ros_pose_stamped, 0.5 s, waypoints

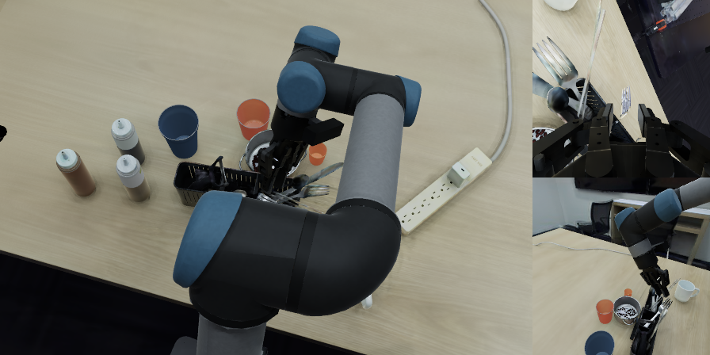R 439 248 185, -63 0 -78, -73 34 59, 30. Camera -26 52 1360, 36 17 -92, 42 -91 0
pose: {position: {x: 0.4394, y: 0.2483, z: 0.1851}, orientation: {x: 0.543, y: -0.772, z: -0.189, w: 0.272}}
gripper: {position: 0.0296}

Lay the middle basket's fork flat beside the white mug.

pose: {position: {x: 0.4096, y: 0.2498, z: 0.1464}, orientation: {x: 0.543, y: -0.769, z: -0.191, w: 0.276}}
gripper: {position: 0.0297}
